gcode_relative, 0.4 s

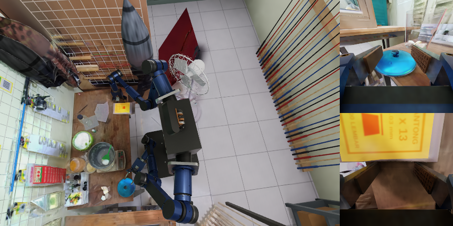R 363 -479 8, 2 15 -99, 99 -17 0, 67. L 360 215 64, 70 69 -18, 71 -71 1, 57. Camera 47 254 1516, -7 -34 -94, -98 19 0

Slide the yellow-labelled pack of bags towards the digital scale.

T1 G91 G1 X9.7 Y30.8 Z0.5 A3.2 B-0.8 C7.0 S68.0
T2 G91 G1 X0.0 Y0.0 Z0.0 A0.0 B0.0 C0.0 S58.4
